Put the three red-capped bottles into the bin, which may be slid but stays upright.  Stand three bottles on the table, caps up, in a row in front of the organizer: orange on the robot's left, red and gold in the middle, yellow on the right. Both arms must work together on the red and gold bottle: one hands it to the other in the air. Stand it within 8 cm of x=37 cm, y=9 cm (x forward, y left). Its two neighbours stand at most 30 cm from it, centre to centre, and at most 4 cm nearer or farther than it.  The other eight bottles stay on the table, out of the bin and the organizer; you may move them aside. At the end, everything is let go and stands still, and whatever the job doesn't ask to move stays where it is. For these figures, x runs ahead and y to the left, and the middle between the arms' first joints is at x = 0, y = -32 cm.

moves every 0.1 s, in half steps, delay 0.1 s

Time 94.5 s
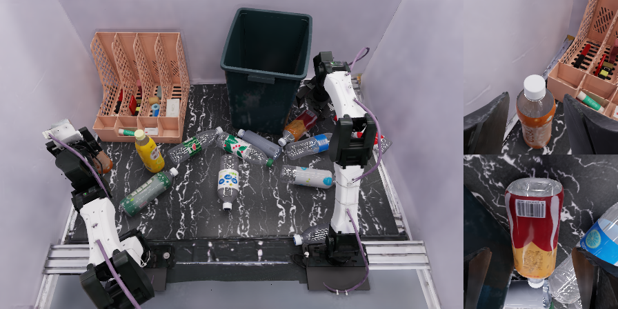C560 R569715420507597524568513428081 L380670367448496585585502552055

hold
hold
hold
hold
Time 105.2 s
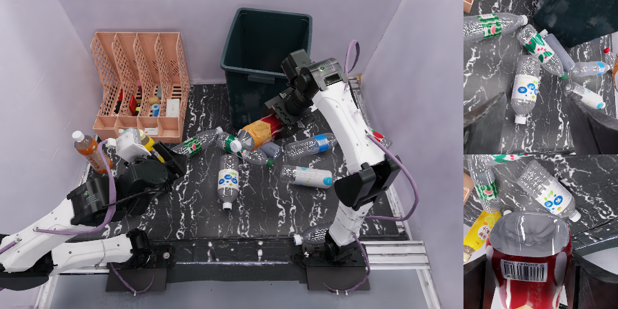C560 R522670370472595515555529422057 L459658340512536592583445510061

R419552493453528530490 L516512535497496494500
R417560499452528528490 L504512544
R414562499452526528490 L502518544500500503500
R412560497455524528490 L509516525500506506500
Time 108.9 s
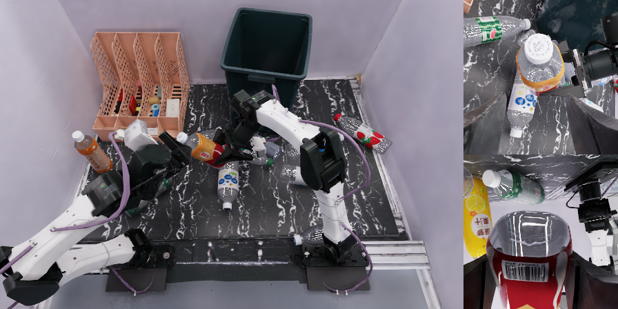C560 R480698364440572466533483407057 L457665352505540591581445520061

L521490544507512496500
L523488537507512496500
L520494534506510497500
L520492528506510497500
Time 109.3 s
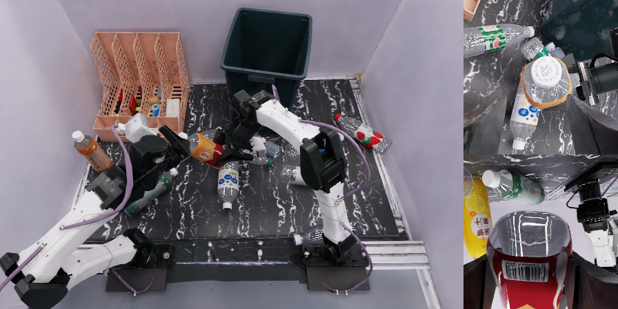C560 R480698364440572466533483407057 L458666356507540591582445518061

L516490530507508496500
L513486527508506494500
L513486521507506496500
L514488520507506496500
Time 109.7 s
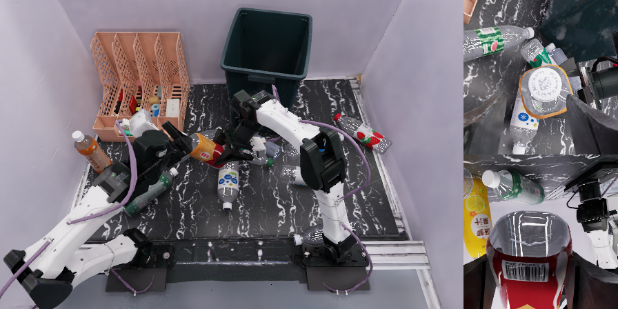C560 R480698364440572466533483407057 L459667360508541591582446517061

L513488521506506497500
L510488524507506496500
L511488523506506497500
L511486517507506496500
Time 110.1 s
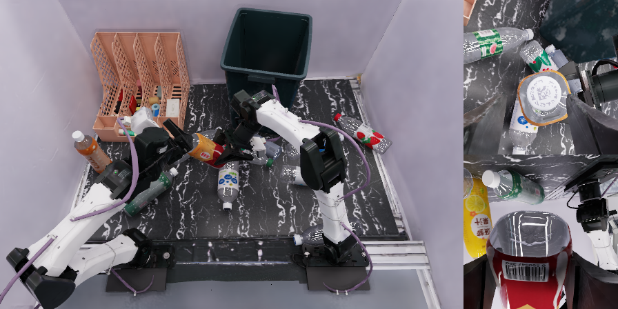C560 R480698364440572466533483407057 L459668363508541591582446517061

L513486510507506496500
L511484508507504496500
L509484508507504496500
L507486507506504497500
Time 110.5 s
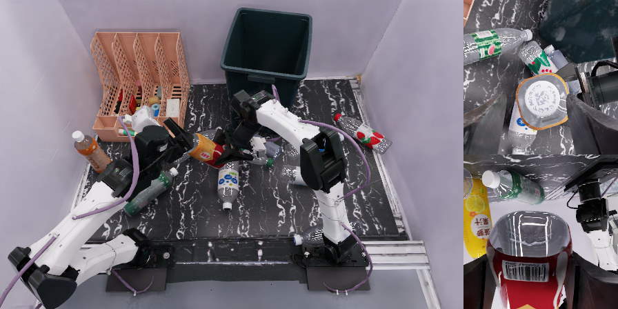C560 R480698364440572465533483407057 L459668363510541591582445516061

L507488507506502497500
L504492504
L504494501
hold
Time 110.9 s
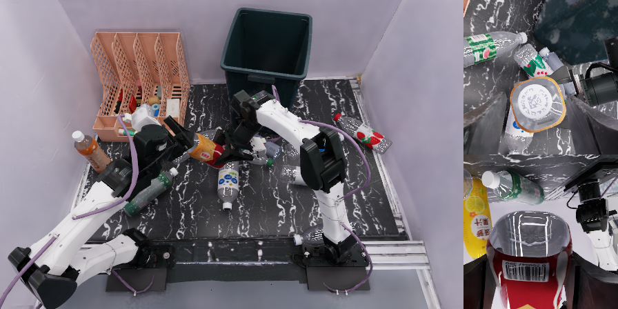C560 R480698364440572465533483407057 L460666364511538592582444514061

hold
hold
L500500500500500500460
L497500500500500500460
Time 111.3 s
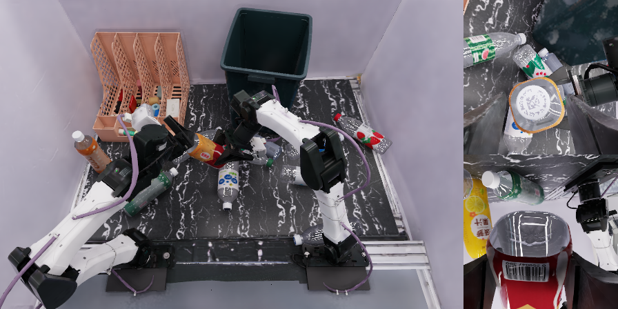C560 R480698364440572465533483407057 L460666364511538592581444514050

L497500500500500500460
L500500500500500500471
L501500499500500500471
L501500499500500500471
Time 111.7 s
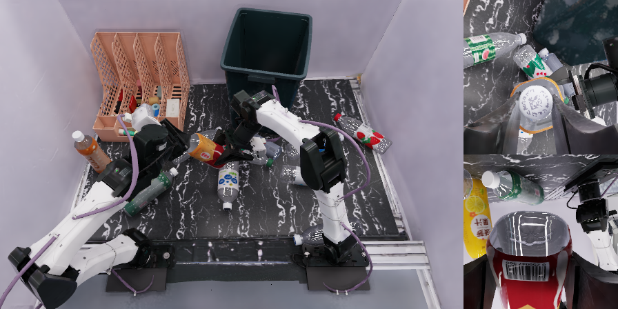C560 R480698364440572465533483407057 L460666364511538592582444514030

hold
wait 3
R500500500500500500533
R500500500500500500533
R500500500500500500530
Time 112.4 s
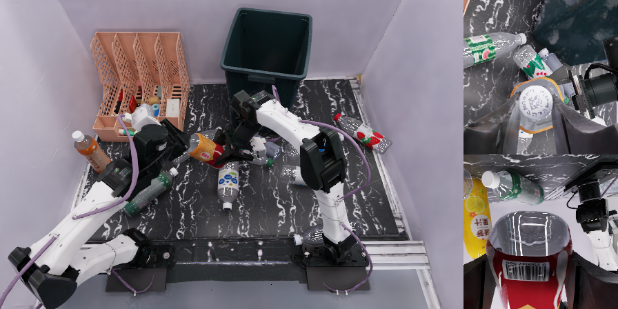C560 R480698364440572465533483407072 L460666364511538592582444514030

hold
hold
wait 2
R516482510
R533466518
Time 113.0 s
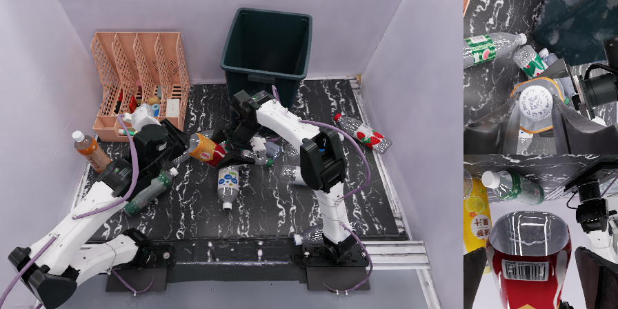C560 R480698364440572465533483407088 L460666364511538592582444514030

R550446524504498499500
R562430534508498497500
R551450525507498496500
R540466508516494490500 L482494524501496507490
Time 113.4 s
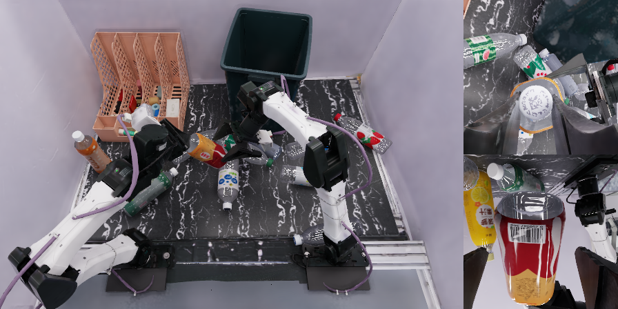C560 R486690368440573467533485407088 L460666364510538592582444514030

R530482496521490484500 L463488545504492516490
R524482496525490486500 L458482554506492517490
R521472499532488487500 L454466564510494518490
R517470500534488489500 L456448567514498517490
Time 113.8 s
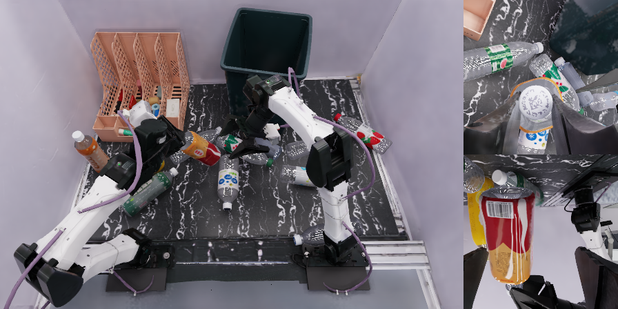C560 R491688368446579471534489407088 L454669369502541591585451521030

R516472501535486487500 L452442574517498520490
R511480503528490491500 L470450555514502514490
R511480506530490490500 L470454552514504514490
R513482507531488489500 L463452554514502517490
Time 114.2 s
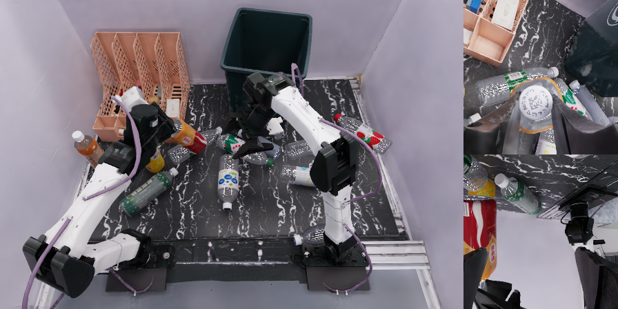C560 R494685367452586480539501408088 L446666379493538592588459524030

R514482506532486487500 L448448567516500518490
R511484506527488490500 L459452555516500516490
R511482508530488490500 L459454552514502517490
R514480508531488489500 L455452551513504518490
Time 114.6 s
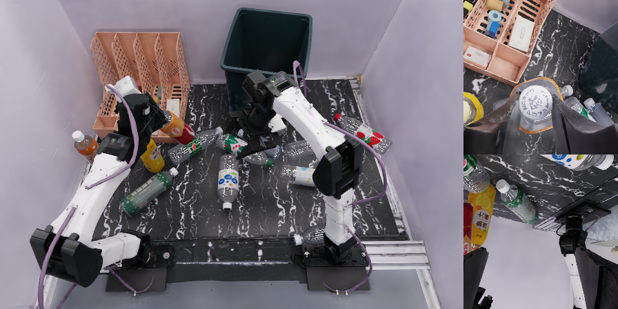C560 R496684366458590488544508411088 L438664386485536592590467527030

R516476510535486487500 L441448560514504520490
R511480508528488491500 L451454550513502516490
R513480513531488491462 L451460538511504517490
R514482514532488490462 L446462531510506521490
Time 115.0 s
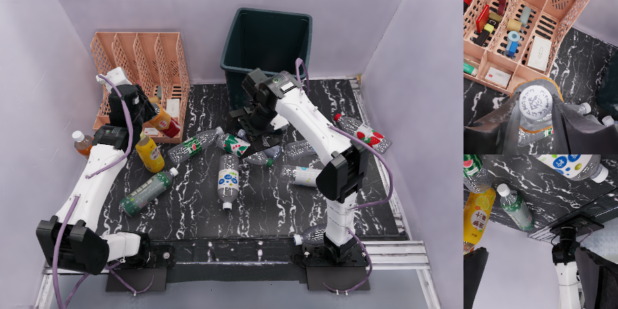C560 R498681365462592495549516414083 L429663393480534592592473530030

R517482514535486487473 L428460533510506524490
R510488516530488490500 L441462528510504518490
R511488520530488490500 L443468517506508520490
R513490524531488489500 L446474506503510520490
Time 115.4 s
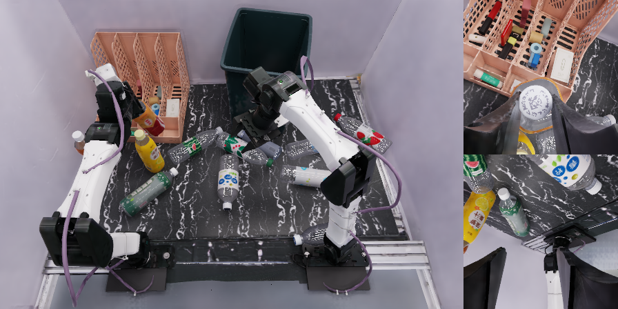C560 R501678364466594504554523419051 L418663395474533591593482533030

R516488524535486487500 L431478499501510524490
R510488521530488490500 L443478500503508520490
R511484525532486490500 L455490486500510517490
R513482530534486489500 L463504472496512516490
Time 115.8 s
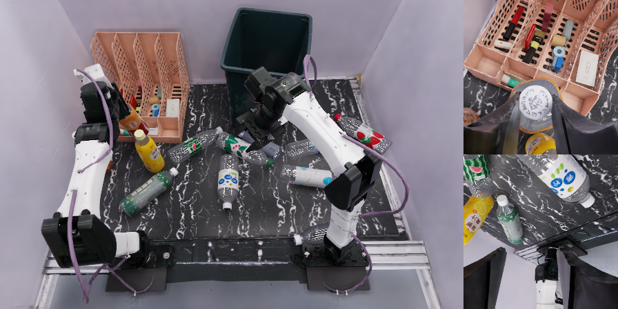C560 R504676364471595513561528426051 L406664394470534589594492534030

R517482534538484487500 L455518458490512516490
R513486530532488490500 L463510463493510513490
R516482532535486487500 L480520458492512509490
R519478541540484486500 L496536453489514506490
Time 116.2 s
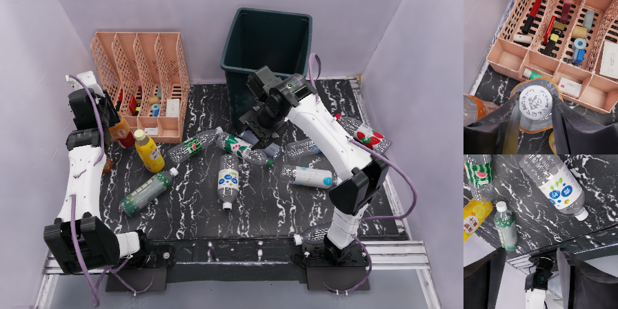C560 R507674364475594522567533433051 L398667389468536588594499534030

R517480542537484486500 L500544452489514503490
R524474549542480483500 L498548453487512501490
R530468555547478479500 L503548460489512500490
R540462562552476476500 L508552475494512500490
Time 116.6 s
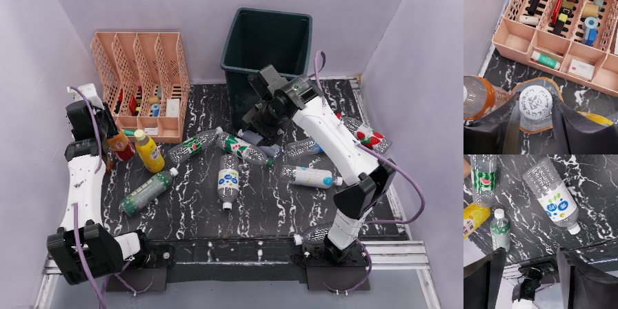C560 R511672366479592533575536445051 L397676382470543585595502532030

R544456566555476473500 L508556486499510499490
R548452573556476472500 L508544497504510501490
R553448578556478469500 L506526508510508501490
R553446580555480467500 L501508513514508503490
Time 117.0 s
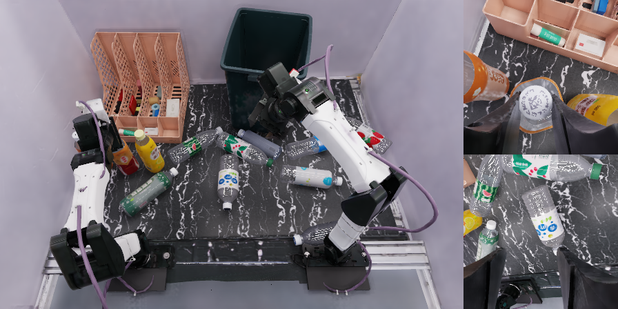C560 R518667370484586548586537463051 L398689379473549582595503530030

R553444580556480466500 L501500516514506503490
R554440579555480464500 L500498514514506503490
R554436579555482464500 L501498513511506503490
R554426579555484462500 L503500511511506503490
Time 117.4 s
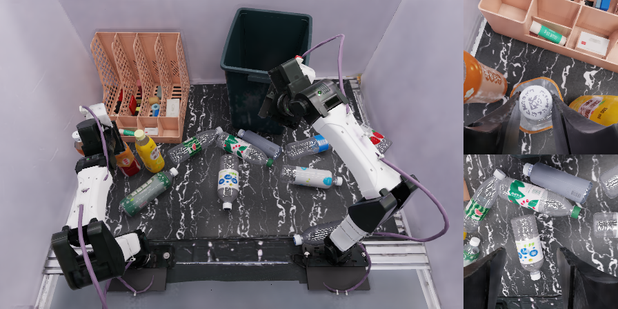C560 R527662377489577563594529481051 L398692380472547584595503530030

R554424579555486462500 L503502508507506501490
R555420580555488459500 L503502506506506500490
R557416579554490457500 L504504501503506500490
R560410582552490456500 L504504501501506499490
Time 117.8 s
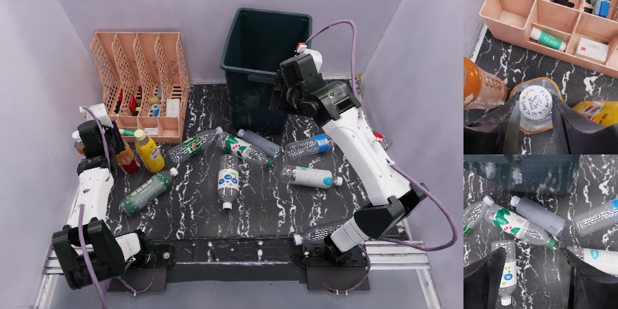C560 R535654383495565576599514494051 L398691380472544585595503530030

R560408582549492453500 L506504500500506500490
R563408587545494455500 L506504500500506500490
R563408590541496453500 L506504500500506500490
R548416579537498463500 L504504499
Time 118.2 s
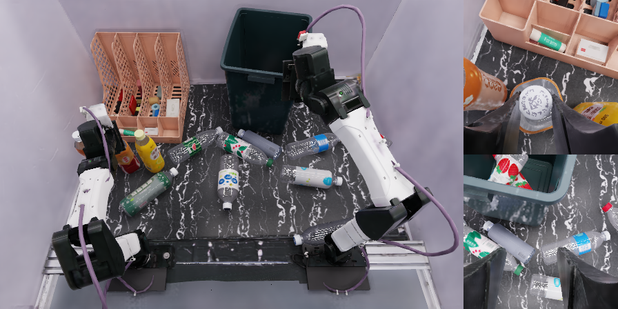C560 R545647391503553585600493502051 L398691381472543586596503529030

R544424589532500465500 L504504499
R544440597525502463500 L503504497
R547446603520504463500 L503504497
R555454606517504463500 L503504497
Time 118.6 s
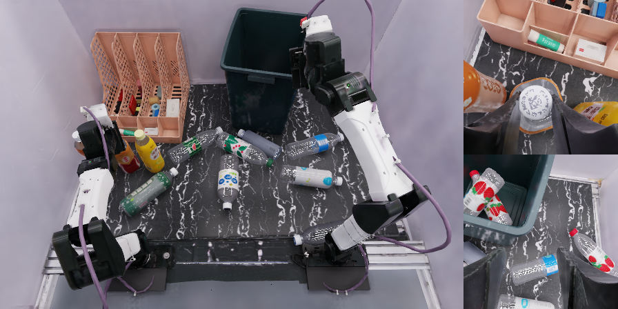C560 R551640398508546588597478503051 L398691381474543587596503528030

R560460602511502463500 L503502497
R567462600511502463500 L501502499
R547468580510500473500
R547488572501498473500 L501502499
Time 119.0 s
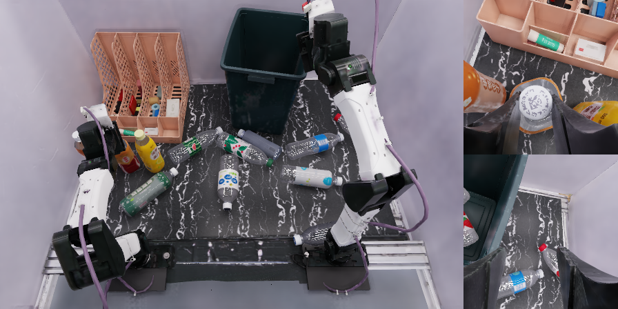C560 R561636410517542589592461500051 L398691381474543587596503527030

R551498571496496473500 L501504499
R565502579493496470500
R554510565494498477500
R553530558487496479500
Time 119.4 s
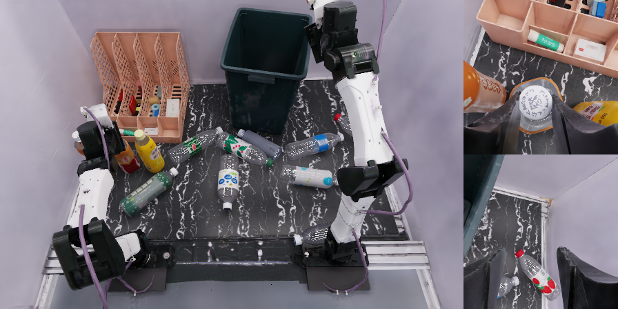C560 R572635419523542588586449502051 L398691381474543587596503527030

R552542549483492480500
R565542556482492479500
R555538549487494484500
R555548544483494486500
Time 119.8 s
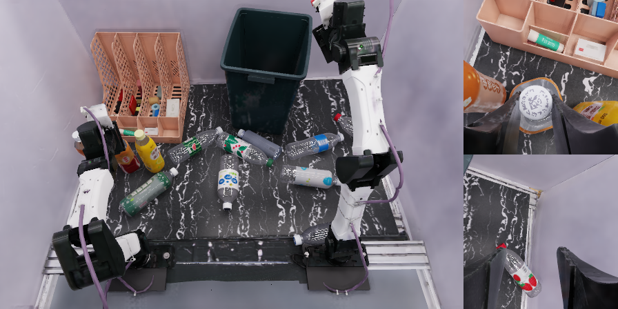C560 R580640422524548584582443509051 L398691381474543587596503527030

R550558535480492486500
R561562535479492487500
R552552535484494490500
R552558532482494490500
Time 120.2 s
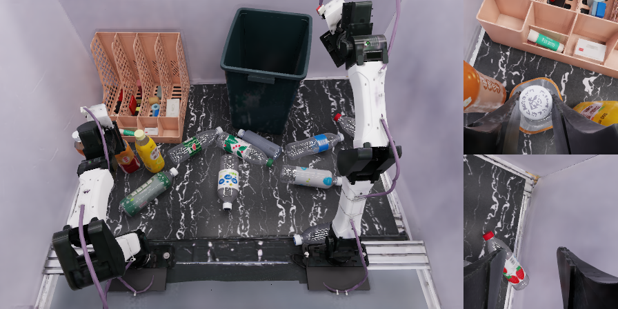C560 R588647424526556579578440518051 L398691381474543587596503527030

R551562528482492490500
R555570524479492490500
R547558524483496492500
R547570521479496493500
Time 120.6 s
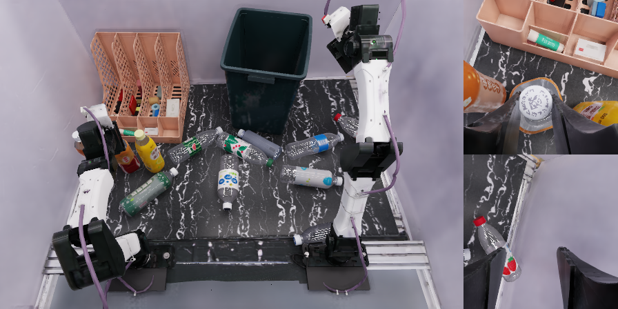C560 R597655423527565571575439527051 L398691381474543587596503527030

R544582521475496494500
R550592518470496493500
R542570520480498494500
R538572515480498494500
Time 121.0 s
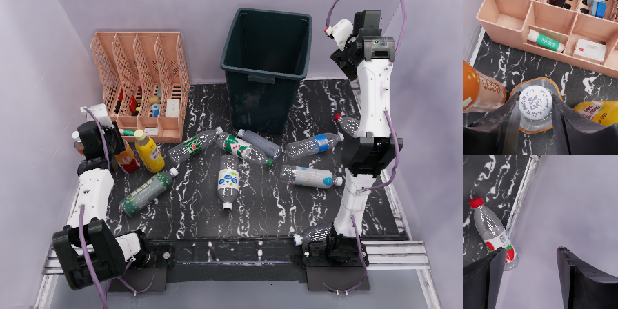C560 R602665422527573562573442536051 L398691381474543587596503527030

R534576511479498493500
R534590508473498493500
R531606506467500493500
R527616507465502490500
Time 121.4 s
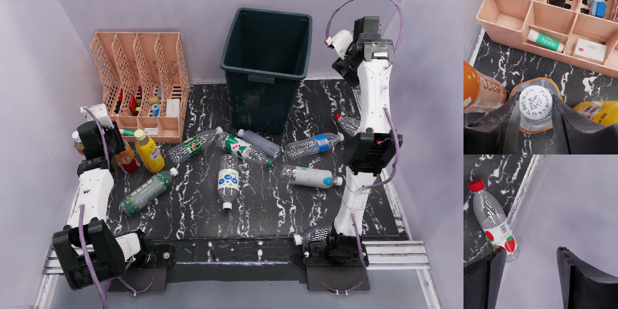C560 R605673420528579554571445544051 L398691381474543587596503527030

R521620504463502489500
R508622503465502487500
R492616503466502486500
R480612506467502485500
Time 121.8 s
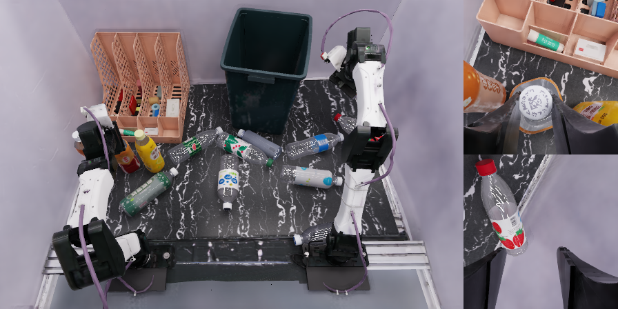C560 R607689417531587537570452554051 L398691381474543587596503527030

R469610511472500483500
R465612510473502485500
R479592507480504486500
R486580511487506487500
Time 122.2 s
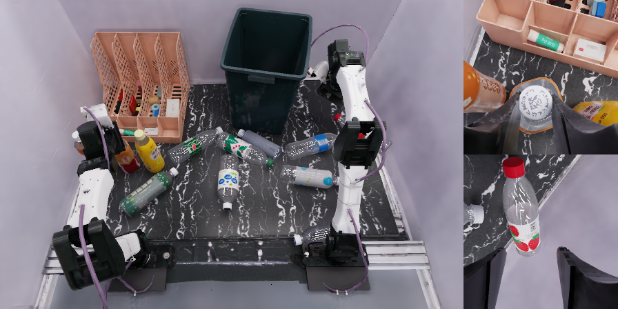C560 R600701417535590526565457563051 L398691381474543587596503527030

R490574513490506487500
R492568517494506489500
R501568521497506492500
R503564525499504493500
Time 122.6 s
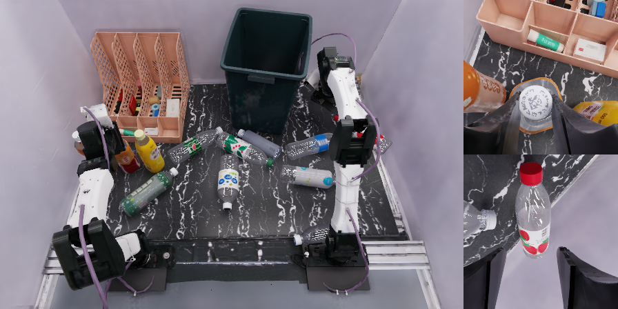C560 R598706416538590521564459565051 L398691381474543587596503527030

R509558528501504493500
R510552530503504494500
R511550528503504494500
R516548527504504496500
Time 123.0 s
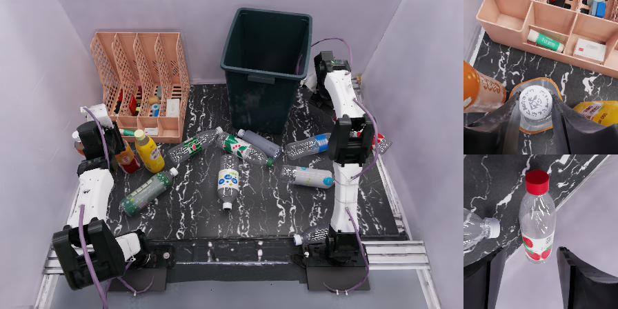C560 R598711417538590519563459566051 L398691381474543587596503527030

R516550527503504494500
R516550527503504494500
R514542525504504496500
R516538524504504496500
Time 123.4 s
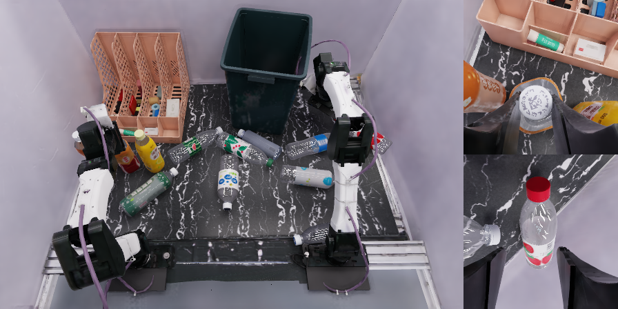C560 R598713418538590520563459566051 L398691381474543587596503527030

R516534521503504494500
R516530518503504494500
R516530518503504494500
R516530518503504494500
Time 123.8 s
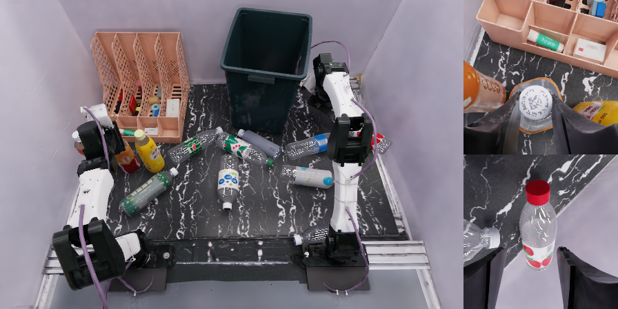C560 R598714418538590520563458565051 L398691381474543587596503527030

R513528516501504496500
R513520510
R509506506
R504492504
